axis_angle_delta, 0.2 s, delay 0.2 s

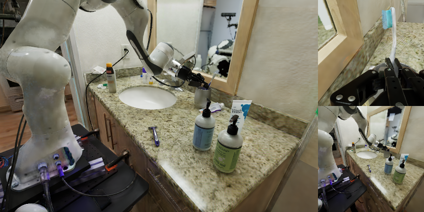R 672 -211 123, 21 -92 -34, -98 -17 -12, 9. Camera -95 -575 400, 66 61 -44, 68 -73 1

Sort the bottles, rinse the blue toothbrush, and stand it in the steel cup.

position: -0.1 0.3 0.5; rotation: 0.44 0.89 -0.14 0.5; gripper: 2.5
